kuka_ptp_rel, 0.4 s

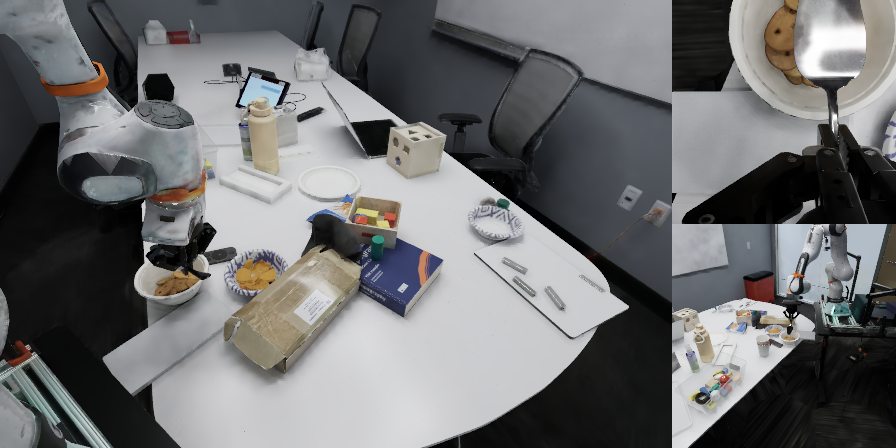R joints 30 11 5 -155 64 169 65, 337 205 130, 1 24 -97, 100 -7 -1, 8. Camera 93 -330 639, 65 46 -61, 60 -80 3

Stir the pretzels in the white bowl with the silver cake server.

PTP_REL {A1 12.26, A2 -2.34, A3 -12.13, A4 6.63, A5 -43.86, A6 -18.31, A7 44.91}
GRIP(0.0)
